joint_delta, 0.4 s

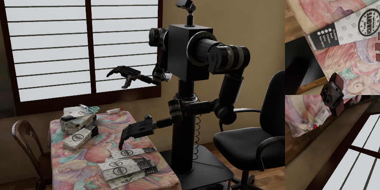R joints 95 -78 -132 -109 -90 86 63, 353 -473 239, 93 1 -38, 1 -100 0, 117, tips -37 84 167, 68 210 227, 65 238 202, 65 257 170. L joints 87 101 96 82 141 26 36, 391 136 58, -2 -96 -29, -69 -19 70, 117, tips -33 -92 163, 54 -218 211, 50 -244 186, 52 -261 152. Camera 947 1677 957, -32 -88 -34, -94 34 0

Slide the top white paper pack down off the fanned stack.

Rt500500500i500500500m500500500r500500500 L525521510504514482509499t500500500r500500500
